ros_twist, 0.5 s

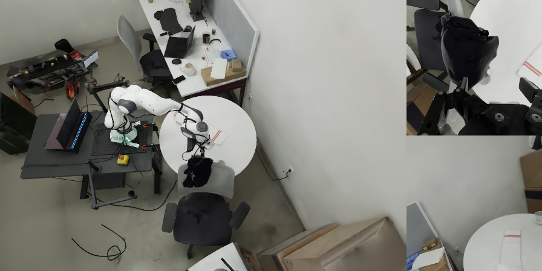R 610 -285 418, 0 -1 -100, 5 100 -1, 88. Camera 574 -957 1971, 3 45 -89, 100 -6 0

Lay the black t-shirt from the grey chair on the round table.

twist: {linear: {x: 0.028, y: -0.048, z: -0.016}, angular: {x: 0.00, y: 0.00, z: 0.00}}
gripper: {position: 0.088}
